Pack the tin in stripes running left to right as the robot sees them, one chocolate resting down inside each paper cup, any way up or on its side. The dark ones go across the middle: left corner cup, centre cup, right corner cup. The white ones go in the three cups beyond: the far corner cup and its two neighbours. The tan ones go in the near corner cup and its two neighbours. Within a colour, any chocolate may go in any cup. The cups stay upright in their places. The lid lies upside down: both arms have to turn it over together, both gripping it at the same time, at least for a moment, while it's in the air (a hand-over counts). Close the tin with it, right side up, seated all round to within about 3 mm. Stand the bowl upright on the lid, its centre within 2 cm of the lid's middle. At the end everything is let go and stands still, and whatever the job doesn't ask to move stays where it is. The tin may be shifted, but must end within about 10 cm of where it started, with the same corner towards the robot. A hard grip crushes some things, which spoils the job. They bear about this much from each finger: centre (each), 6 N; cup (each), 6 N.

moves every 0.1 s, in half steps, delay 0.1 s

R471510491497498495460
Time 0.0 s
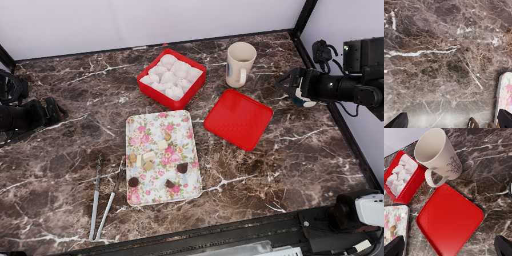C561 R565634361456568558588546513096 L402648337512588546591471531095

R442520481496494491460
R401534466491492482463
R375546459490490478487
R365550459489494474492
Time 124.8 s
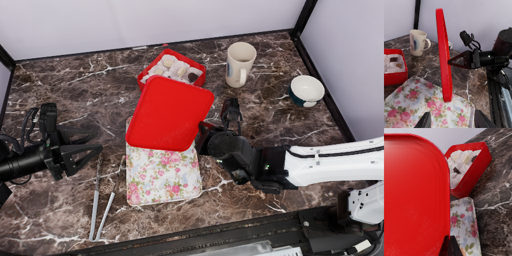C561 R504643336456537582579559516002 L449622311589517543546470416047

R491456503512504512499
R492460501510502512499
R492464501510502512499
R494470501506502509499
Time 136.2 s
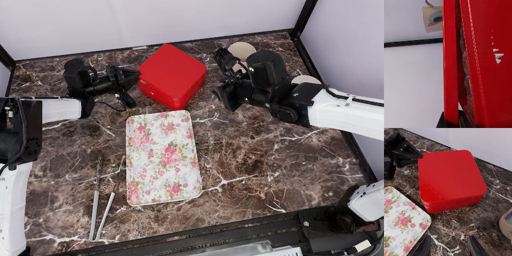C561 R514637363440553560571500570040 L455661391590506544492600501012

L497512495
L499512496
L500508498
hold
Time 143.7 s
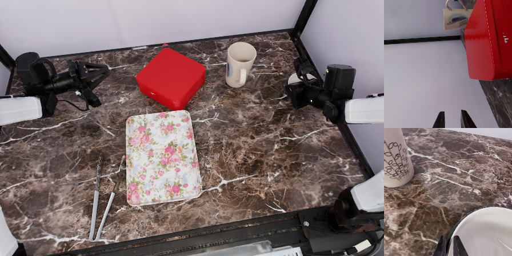C561 R579666384467559573591499542009 L435645381590506543493600500018

R491362492
R462332505510496500492
R433324508514492499492
R393342505514486501492
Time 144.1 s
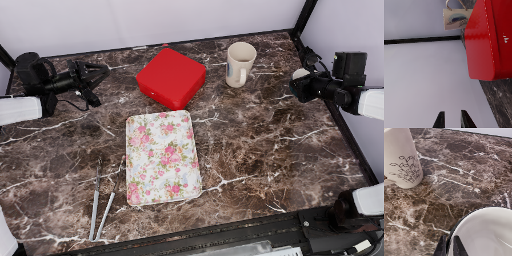C561 R575650381465563570590501543009 L435645381590506543493600500018

R374358502510482500492
R359374503510482500492
R351380505512482500492
R341398516514484501492
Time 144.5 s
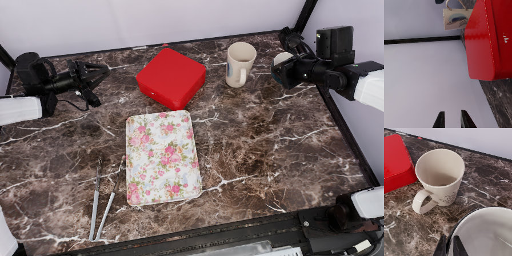C561 R552635380455563564583502556009 L435645381590506543493600500018

R336420521512484502492
R333440527512486502492
R330448532513486504492
R328460538517486505492
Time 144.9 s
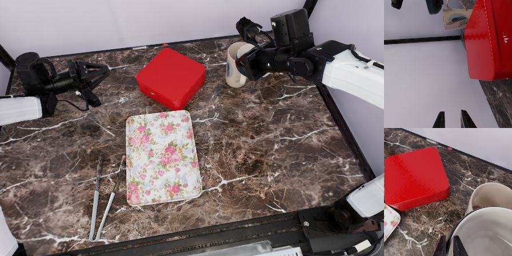C561 R524633380448565556574502567009 L435645381590506543493600500018

R327466544519484507492
R331476547519484509492
R333484549519486509492
R345484547520486512492
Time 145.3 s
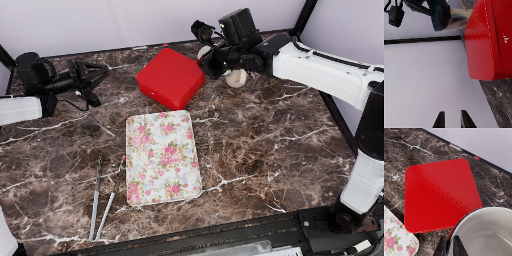C561 R497640384443566549566502575009 L435645381590506543493600500018

R354482543520488512492
R376478536520488514492
R388474535520490514492
R411472529518492511492
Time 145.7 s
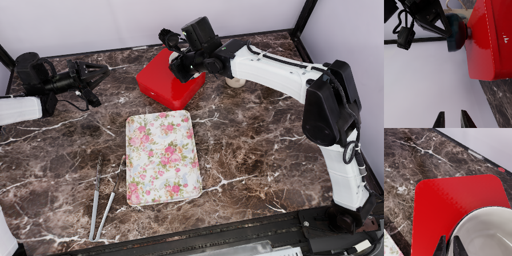C561 R478649389439565545561502579009 L435645381590506544493600500018

R426474525518494511492
R450478515516496511492
R468490508513496508492
R477498506511498506492
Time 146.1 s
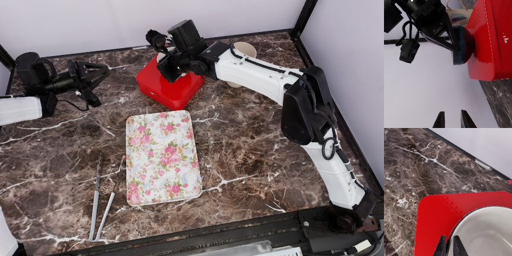C561 R471650391437562546560501580009 L435645381590506544493600500018

R479506504511498506492
R481506503509498506492
R484504501508498503492
R488506498
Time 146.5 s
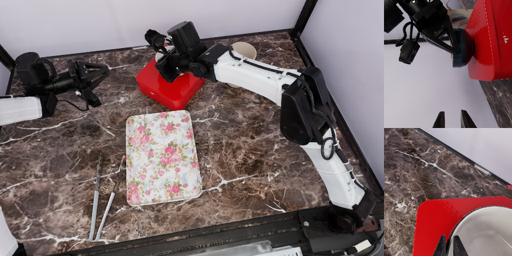C561 R470650392435559548559499580009 L435645381590506544493600500018

R489506496
R488506498
R488506498
R489506496
R491506496
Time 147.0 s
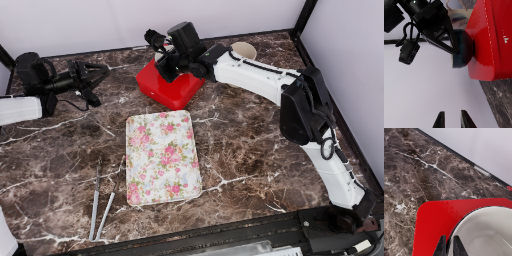C561 R469650393435558549559499581009 L435645381590506544493600500018

R494506497
R496506497
R498506498
R500506498
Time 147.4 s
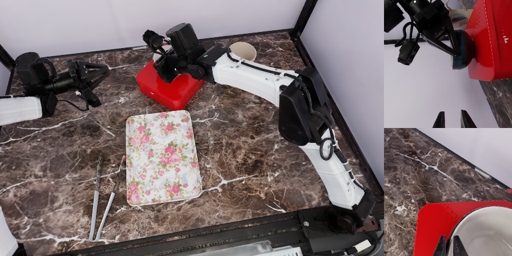C561 R468650392435557549559498581009 L435645381590506544493600500018

R501506496
R501506496
R500506498
R500506498
R501504496
R500506498
R500504498
R500504498498500500526
R500504498498500500526
R502504498498500500522
R504488503
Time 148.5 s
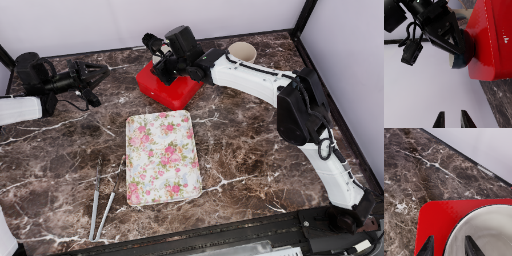C561 R468654391435560547558499582034 L435645381590506544493600500018

R505472507
R504468509505502505500
R507442507505502505500
R509418506507502505500
R521396494507502505500
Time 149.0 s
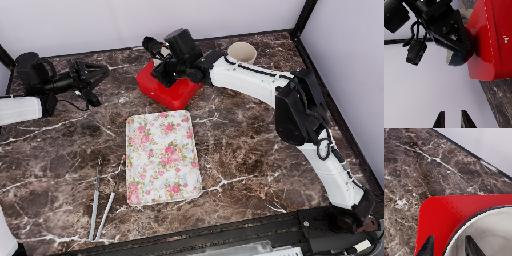C561 R468656390436562546558499582034 L435645381590506544493600500018

R531372485509502508500
R555358463510502510500
R579364443510502510500
R589392435511502508500
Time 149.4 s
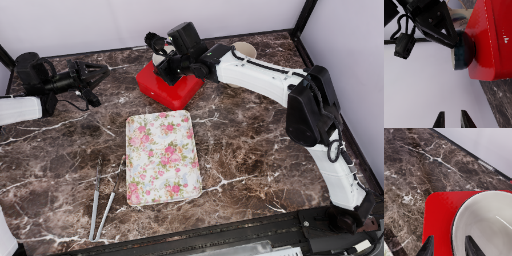C561 R475646384437564545558499582034 L435645381590506544493600500018

R582406442512502510500
R565418457514502513500
R557428466514502513500
R543434475514502513500
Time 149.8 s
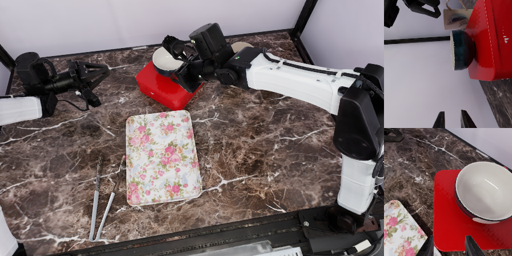C561 R488640373438564545558500582034 L435645381590506544493600500018

R534436482514502513500
R517440495514502513500
R507444505514502513500
R500450510512502510500
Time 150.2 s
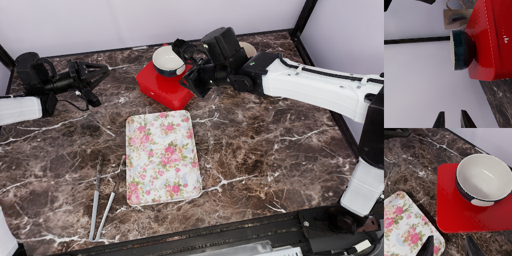C561 R492638369437563545558499581034 L435645381590506544493600500018

R500456512512502510500
R502456511510502510500
R502456513510502510500
R500458510511502508500
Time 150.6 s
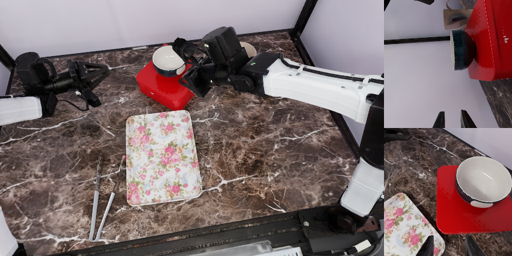C561 R492637369436562546558499581034 L435645381590506544493600500018

R501466508509500508500
R501480506506500503500
R501494504
R503506505
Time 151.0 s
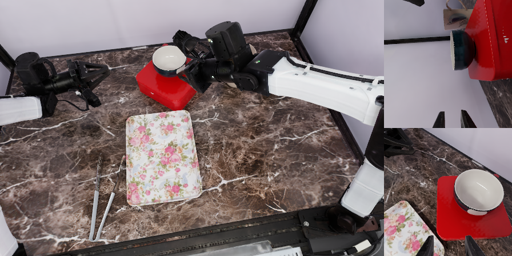C561 R492631370434557548558499581034 L435645381590506544493600500018

R504508503
R504508503
R502506502
R500506500
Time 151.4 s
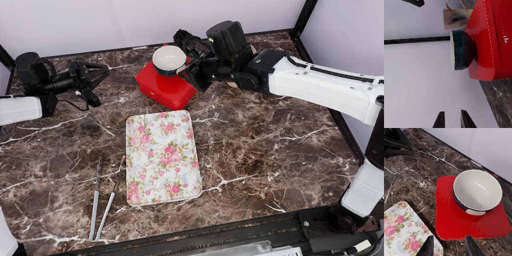C561 R492631370434557549558498581034 L435645381590506544493600500018

R500506500
R500506500
R500506500
R500506500
